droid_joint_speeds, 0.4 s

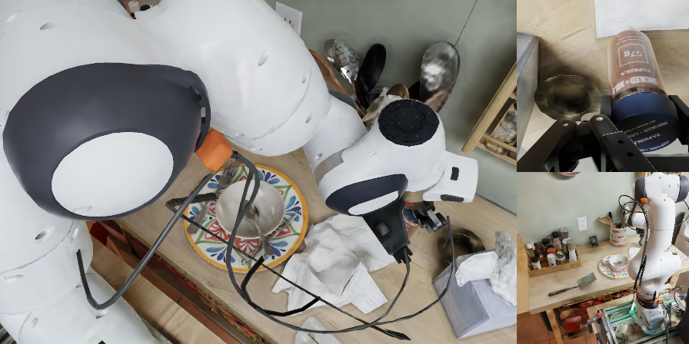R joints -2 7 -24 -140 14 170 -11, 516 -275 120, 34 -19 -92, 47 88 -1, 49. Camera 15 -271 821, 46 34 -82, 60 -80 1

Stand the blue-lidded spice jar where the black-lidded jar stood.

[0.00, -0.01, 0.00, -0.01, -0.01, 0.00, 0.00, 0.90]
